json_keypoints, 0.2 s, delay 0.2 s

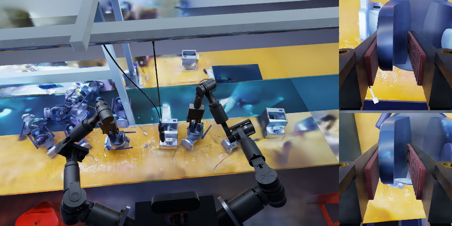R 532 -174 167, -2 5 -100, -17 -98 -5, 26. L 491 359 194, 6 11 -99, -5 -99 -11, 28. Camera -151 13 1350, 56 -3 -83, -8 -100 -2
{"right": {"points": [534.1, -180.6, 287.0, 535.9, -151.6, 168.3, 527.9, -196.7, 166.0]}, "left": {"points": [483.1, 346.3, 313.2, 489.3, 335.3, 191.5, 491.8, 382.7, 196.7]}}

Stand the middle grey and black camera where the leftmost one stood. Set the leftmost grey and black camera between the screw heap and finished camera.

{"right": {"points": [533.0, -180.4, 281.7, 532.6, -164.2, 162.4, 529.1, -183.9, 161.4]}, "left": {"points": [495.0, 359.6, 279.8, 501.9, 362.5, 159.6, 502.9, 382.4, 161.8]}}
